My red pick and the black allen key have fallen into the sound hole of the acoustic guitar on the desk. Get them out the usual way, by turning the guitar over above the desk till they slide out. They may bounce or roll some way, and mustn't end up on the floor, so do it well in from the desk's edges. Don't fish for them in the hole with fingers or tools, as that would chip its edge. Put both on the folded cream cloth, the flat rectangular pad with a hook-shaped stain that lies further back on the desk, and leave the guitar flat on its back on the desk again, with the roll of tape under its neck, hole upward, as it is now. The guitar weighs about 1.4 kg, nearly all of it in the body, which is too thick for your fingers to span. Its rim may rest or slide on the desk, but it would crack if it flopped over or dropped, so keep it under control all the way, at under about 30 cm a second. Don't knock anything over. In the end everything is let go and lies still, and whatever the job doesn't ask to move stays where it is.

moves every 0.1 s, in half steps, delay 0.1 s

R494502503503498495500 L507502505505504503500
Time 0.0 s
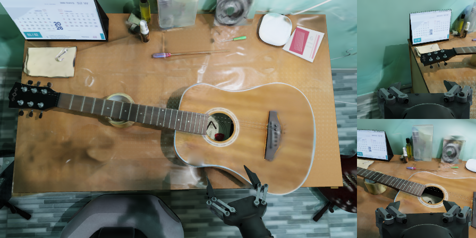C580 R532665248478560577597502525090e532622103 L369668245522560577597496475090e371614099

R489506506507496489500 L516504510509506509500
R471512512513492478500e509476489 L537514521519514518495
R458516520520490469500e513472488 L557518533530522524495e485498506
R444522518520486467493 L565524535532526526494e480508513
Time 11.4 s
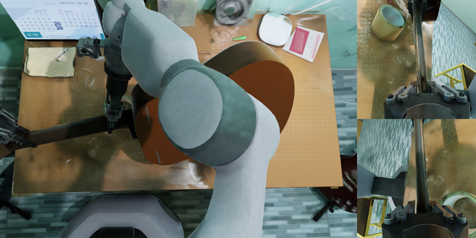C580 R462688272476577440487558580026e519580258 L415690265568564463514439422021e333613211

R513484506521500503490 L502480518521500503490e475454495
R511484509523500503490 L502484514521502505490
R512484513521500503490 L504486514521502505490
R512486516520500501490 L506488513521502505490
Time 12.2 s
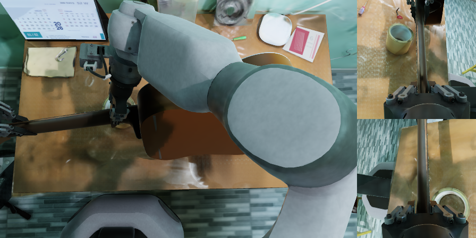C580 R465683276471588463486534593027e535565254 L417683273564575483515466407021e327604207

R506496515512500500490 L501502506508500503490
R504496512508500501490 L499504504
R504496512 L499504504504500501490
R504498512 L498504502
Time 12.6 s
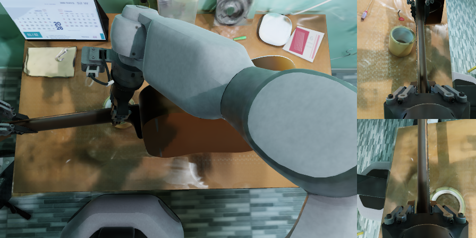C580 R465682276470590469486528595027e538563252 L417683274564576486515471406021e326603207

R501498510 L498506500
R501498510 L496506501
R501498510 L496506501
R501498510 L496506501
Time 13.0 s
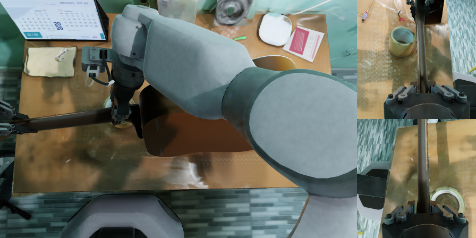C580 R465682277470590469486528595027e539563252 L417683274564576487515472405021e326603207

R501498508 L496506499
R501500506 L496504499
R501500506 L498504498
R501500504 L498504498
R501500504 L498504498
R501500504 L498504498
R501498504 L498504498
R501498504
R501498504
R501498504
R501498504
R501498504
R501498504
R501498504
R501498504
R503498506504500499490 L498502500
R503498508 L500500502502500502490
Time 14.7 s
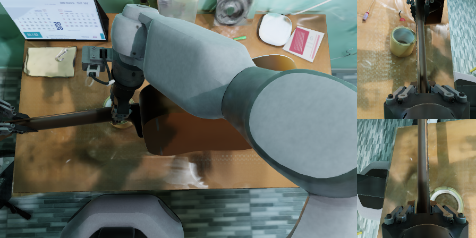C580 R465682277470590469485527595027e539563252 L417683275563576487515472405021e326603206

R508494515510502501490 L506498511510502503490
R513492520516504502490 L509496519516502502490
R517492522519504503490 L515492522518504502490
R517492518519504503490 L515492520518504502490
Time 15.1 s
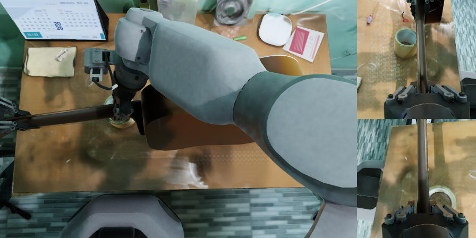C580 R467682280469592478486519597027e543561250 L418683278562578493515480403020e326602206

R518494516520504501490 L517494520518504502490
R518494516520504501490 L517494518520504501490
R519494509518504502490 L518492514520504501490
R519492505518504502490 L518492512518504502490
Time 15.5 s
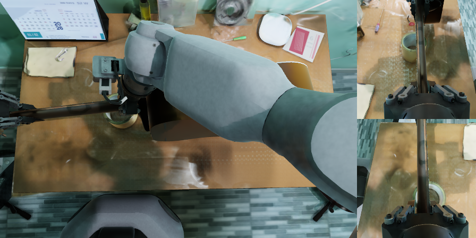C580 R470682284466594493489504599026e550559245 L421682282560580504513495401020e326602205

R519488505518504502490 L517488510518504502490
R517486504518504502490e544498468 L517486510520504501490
R519484505522504501490e546500465 L518484512522504501490
R519482507524504501490 L520482513525506503490
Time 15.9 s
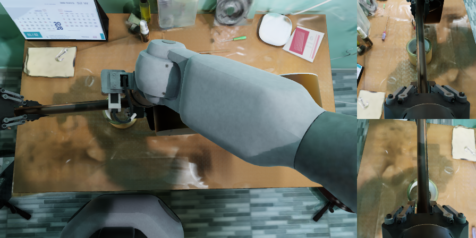C580 R473680286465593508491489599026e558558239 L424679285559579514510510401020e325602204

R523484509529506502490 L524480515529506502490
R527484508531506502490 L528482516531506502490
R529490506533506502490 L532486512530508500490
R531492506535506501490 L532488514534508499490
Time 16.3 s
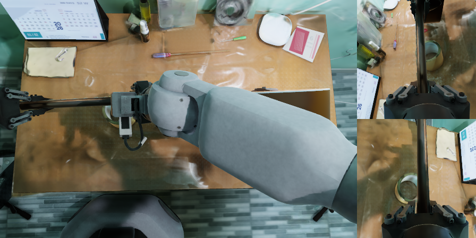C580 R477677289463588529496467594026e568559231 L429675290558576530506532406020e324602202

R531498502535506501490 L534494509534506499490
R530502500534506499490 L533498504532506500490
R530506496532506500490 L532500500533506502490
R531508494533506502490 L534502497533506502490
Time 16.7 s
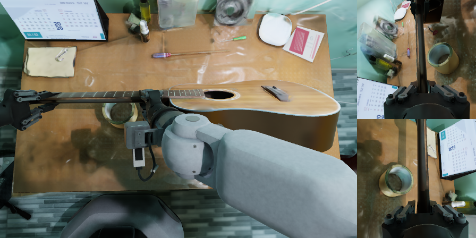C580 R483676291464576553499442582026e576563223 L434673294559566547502557418020e324604199

R533512487535506501490 L537506491532506500490
R532516483534506499490 L537508487532506500490
R532518481532504500490 L536512483532504500490
R533522479533504502490 L536514481532504500490
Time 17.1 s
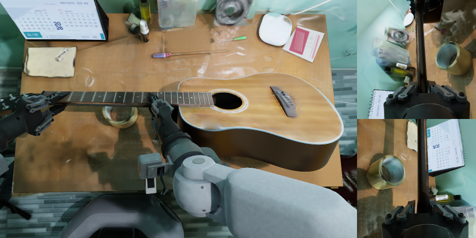C580 R489678291465559573503423563026e580572218 L440673294559552562498577437020e325608198

R531526478535506501490 L535520477530504500490
R531530476534506499490 L533526475530504498490
R531536474534504497490 L533534473530504498490e526556482
R529540476534504497490 L531540474530504498490e532562481
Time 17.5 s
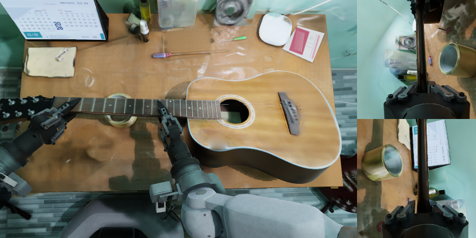C580 R494682287467536587505409540026e580584217 L446676290561534572496592460020e328616196

R526546472534502495490 L528548470532502496490
R524546470532502496490 L524552468529500494490
R517534477520502495490 L517540477514500496490
R512528482514502496490 L512532484510500497490
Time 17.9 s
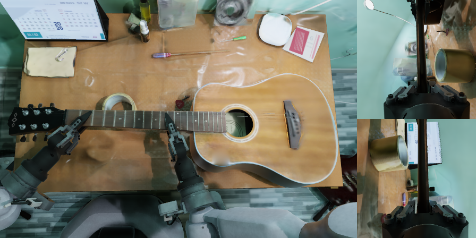C580 R499690282468516593504402518027e576601218 L450684284563516577497598482020e335628193

R512522484516502498490e494552475 L512524486514500496490
R512524482514502498490e498552468 L512528484512500496490
R512518486512504498490 L513522490508500497490
R507512491508502497490 L509514495504500497490
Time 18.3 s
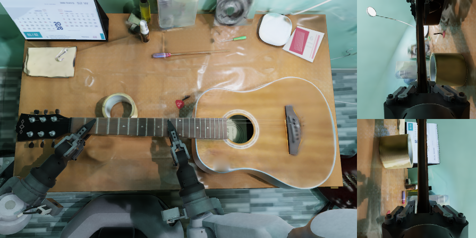C580 R501695279468506595503400508027e574610214 L452689280563507577498600492020e339633191

R505508491506502497490 L508510497504500497490
R505508491506502499490e506522471 L508508497
R505508491506502499490e507524465 L506510497504500497490
R507508493506502499490 L508508497e514518488
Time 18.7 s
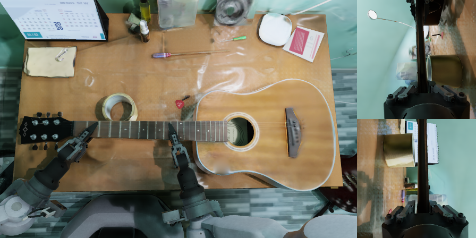C580 R501697278469502595502400503027e573615212 L453691279563504577499600496020e341636191

R507508493 L508510497502498498490e514518488
R503504495504500499490 L506504501
R503502495e508514471 L505502503502500498490
R503502495e509514464 L505500503
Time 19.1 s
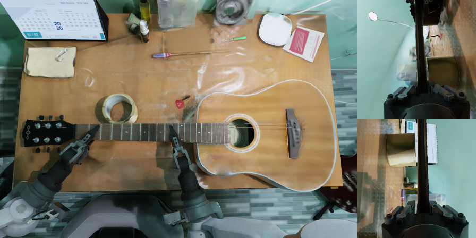C580 R502698277469500595501400500026e573617209 L453693277563502577499600498020e343638189

R503500495 L505498503
R504500497 L505498503
L505498505
L505496505
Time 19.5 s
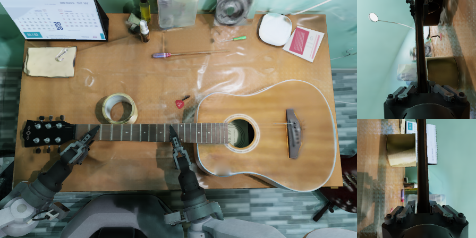C580 R502699277469499595501400500026e574618205 L453694277564501577499600499020e344638189

L505496503
L505498505
L505498503
L503498504
L501498504
L501498504
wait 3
R498500498502500500535
R498500498502500500535
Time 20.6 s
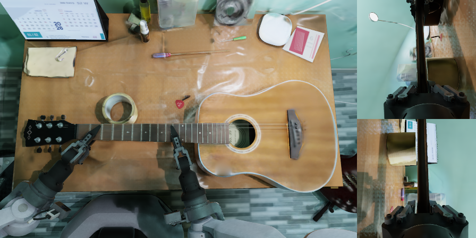C580 R503698276469499595501400499028e574618205 L454694277563501577500600499020e344639189

R498504500498500500529
R498506502498500500511
hold
hold
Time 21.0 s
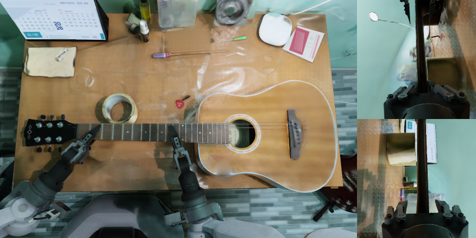C580 R502698276469499595501400499059e574619205 L454694277563501577500600498020e344639189

hold
hold
R506500483
R510500468
R523494430
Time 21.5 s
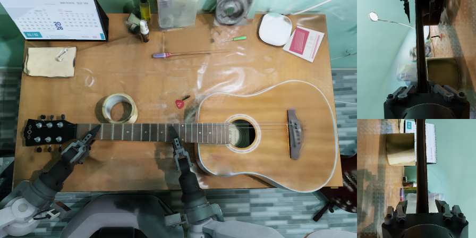C580 R503698275469498595502400499060e575618203 L454694277563501577500600498020e344639189

R530484399e538486422
R524444424492500513500e553454416
R516400468488502528500
R502402540489502538493
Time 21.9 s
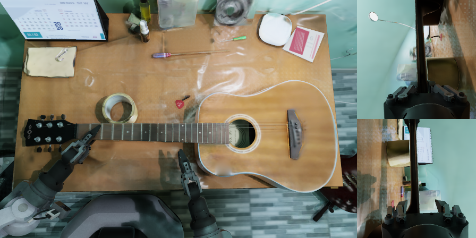C580 R508690260469500595508400502060e582612192 L454694278563501577500600499020e344639189

R501442583485502540493
R502470589475510526491e516464486
R505496568461516509495e517464477
R501500554459520508493
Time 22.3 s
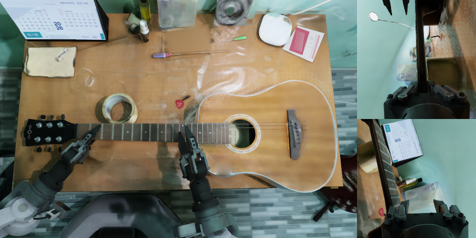C580 R509682273474512596529406519051e587602189 L454694278563501577500600499020e344639189

R498498557461522509495
R496498559461522509493
R498496561461522507495
R496496561462524505494
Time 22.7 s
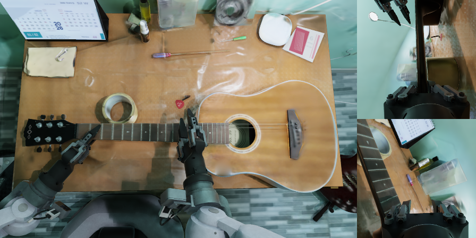C580 R511685284489542590539419543044e588597191 L454694278563501577500600499020e344639189

R495494563464524505500
R495498563464526505493
R503498568466528503495
R512504569463528497493e432384665
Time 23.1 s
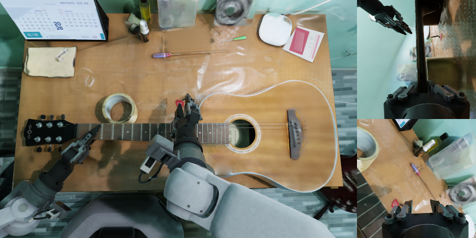C580 R509687295503567574553436556037e583595206 L454694278563501577500600499020e344639189

R518504572465530495495e416384649
R520518554467532492493
R519534532469534492495
R516546498467534492500
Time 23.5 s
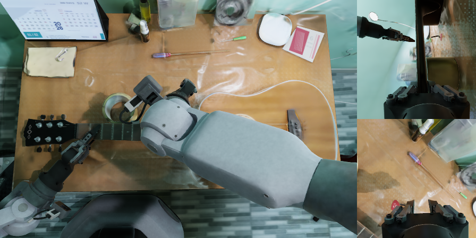C580 R510692304518585550566452558029e567576234 L454694278563501577500600499020e344639189

R514542482468532490500e401452574
R513536480475526491500e415464556
R512532484481520493500
R514524488491512495500
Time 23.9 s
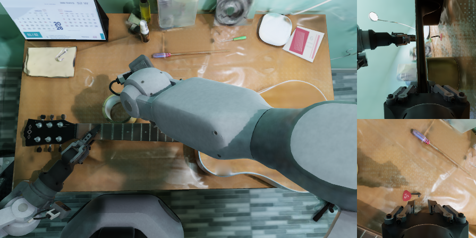C580 R510701300530592524577462552027e549569247 L454694278563501577500600499020e344639189

R509514495e470482514
R507508493e475478509
R506498499
R504500497
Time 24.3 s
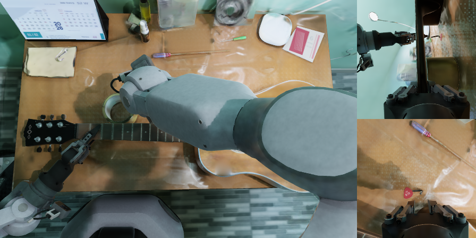C580 R511703299532592522578462550027e544567250 L454694278563501577500600499020e344639189

hold
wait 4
R501508506
R500516512500502500500
R505530520500506498500e458504520
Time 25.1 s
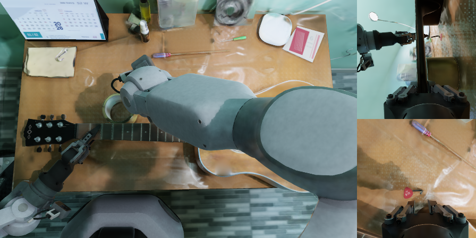C580 R512704299532592521578462550027e542567251 L454694278563501577500600499020e344639189

R507538521500508500500e449504523
R517536522502506498500
R522534515500508498500
R511526507
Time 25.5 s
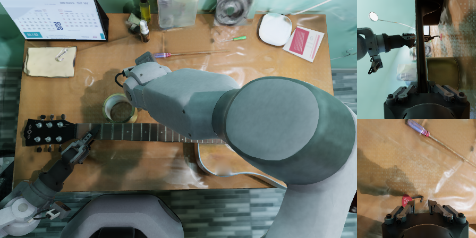C580 R513711303533592520580462546027e535569254 L454694278563501577500600499020e344639189

R507514505e469494510
R504506501500500498473e473488508
R507498505502500498473
R506498503502502500484
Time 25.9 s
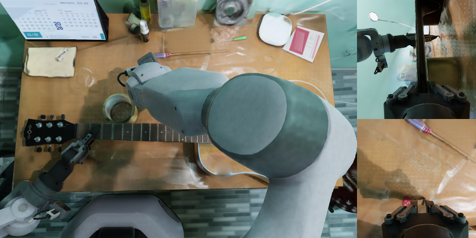C580 R513714303533592519581462545010e532570255 L454694278563501577500600499020e344639189

hold
hold
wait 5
R494486503
R491472507
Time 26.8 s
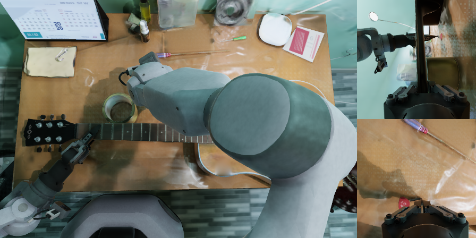C580 R514714303534592519581462544004e532569255 L454694278563501577500600499020e344639189

R461444526507490509497
R436428535512482516497e505432489
R404452533513480520497e491456495
R387482530515478520497
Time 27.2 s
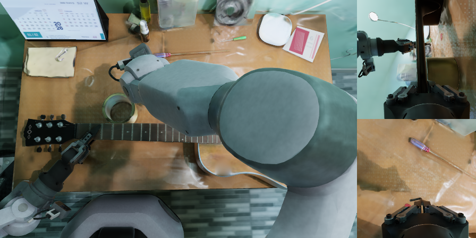C580 R504703308524593526580466548004e533562254 L454694278563501577500600499020e344639189

R376500521513478522497
R376500523513478522497
R377500527513480522497
R378500525513480520497e497544506
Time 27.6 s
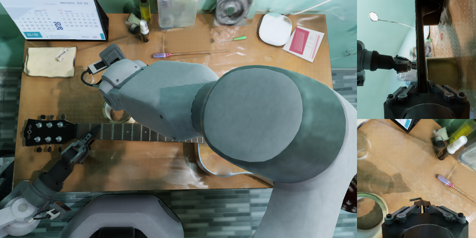C580 R479702313504592538577473558004e530564255 L454694278563501577500600499020e344639189

R379498529515480520497e503554506
R379500527513482522497
R377498529513480522497
R377498531515480522497e486560504
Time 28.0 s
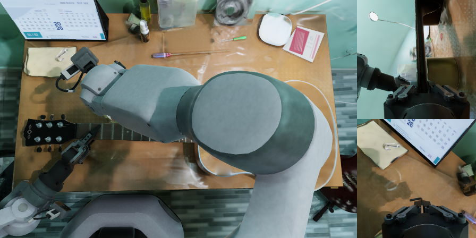C580 R454702318484587546571478567004e527573257 L454694278563501577500600499020e344639189

R381498531515480522497e490574501
R381502527513482522497
R383500530513482522497
R385504530513482520497e465574497
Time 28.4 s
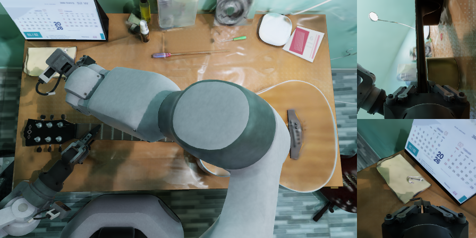C580 R429701323462577551564482575004e522585257 L454694278563501577500600499020e344639189

R411520530512484516497e470586490
R424534523510488517497
R450532519507494509497
R468526515
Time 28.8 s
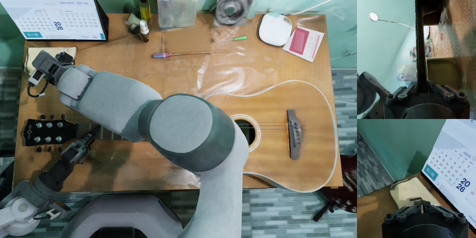C580 R410706327448568552557483580004e515599256 L454694278563501577500600499020e344639189

R484512514e490536489
R493504507e505532489
R499502504
R499498504
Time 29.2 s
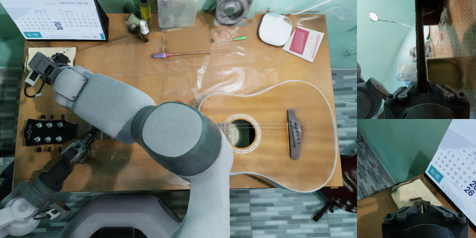C580 R407709328447567552557482580004e512605254 L454694278563501577500600499020e344639189

R501498504
hold
hold
R500498502500500500514
R498498500500500500513
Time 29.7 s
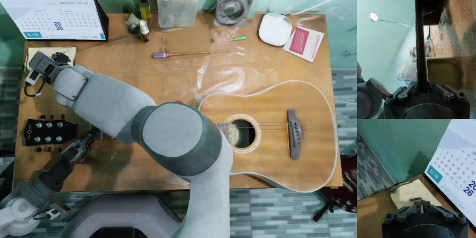C580 R407708329447567552557482580005e512605254 L454694278563501577500600499020e344639189

R498500500500500500510
hold
hold
hold
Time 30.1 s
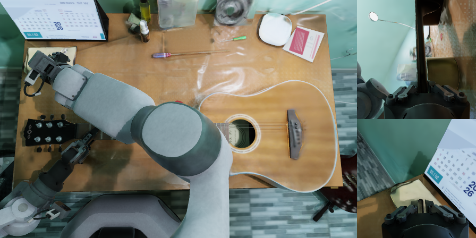C580 R407708329447567552557482580016e512605254 L454694278563501577500600499020e344639189

hold
R502484498
R504468497
R519432493493502495500
R534408483486504488500e562448508
R565426477484504486505e578456497
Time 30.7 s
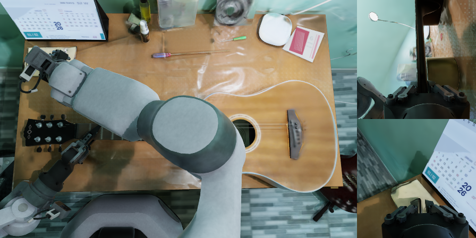C580 R411700327451572550557483580016e517599255 L454694278563501577500600499020e344639189

R592466463482504488505
R615496458480504485506
R613496458480504485500
R616498460482504484505
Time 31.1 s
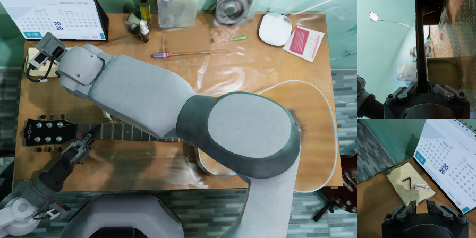C580 R431693321461583541559488580021e533591254 L454694278563501577500600499020e344639189

R618500460481504482500
R618502460481504482505
R614500462482504484500e540446484
R620502461479506483505e532438485
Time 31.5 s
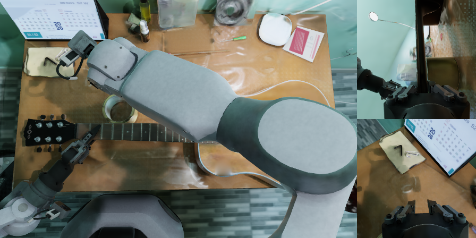C580 R455693313473592530560492580027e544582250 L454694278563501577500600499020e344639189

R622500463481506480500
R622500463481504482505
R622500463481504482500e495414495
R626500464481506480505e485418496
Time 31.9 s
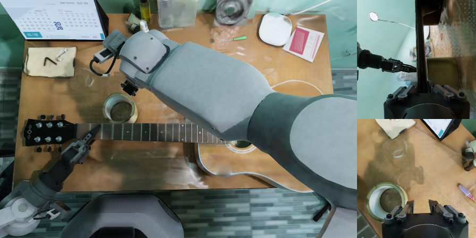C580 R479694305485598516562497578032e548568248 L454694278563501577500600499020e344639189

R627500466481504480500
R625512467481506480505
R621522469483506480500e473468506
R574548480486504484500
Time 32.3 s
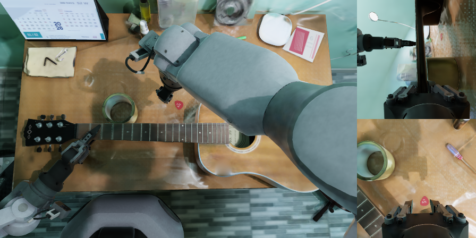C580 R503695297498600502565500576037e545557248 L454694278563501577500600499020e344639189

R532568498488504486500
R507554495491504491500e442530532
R508528501495502497500
R511508505
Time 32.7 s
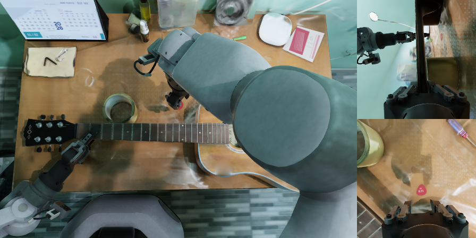C580 R509705296506600494567501575039e536560253 L454694278563501577500600499020e344639189

R506504501e488496504
Re488494504
hold
hold
